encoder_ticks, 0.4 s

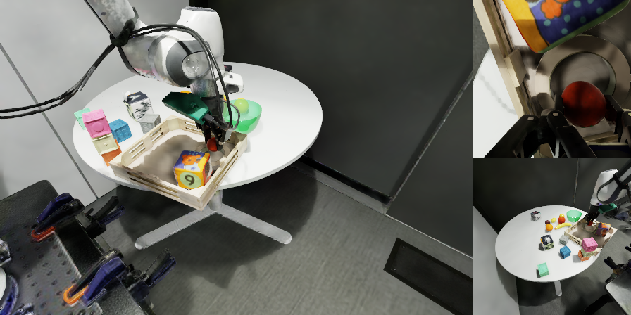R joints -6 33 6 -121 -7 153 6, 578 6 59, 1 1 -100, 1 100 1, 42. Camera 207 -418 487, 56 51 -66, 66 -75 -2
1979,2419,2118,673,1973,3787,2117,42

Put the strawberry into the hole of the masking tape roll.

1980,2420,2117,676,1973,3781,2118,2
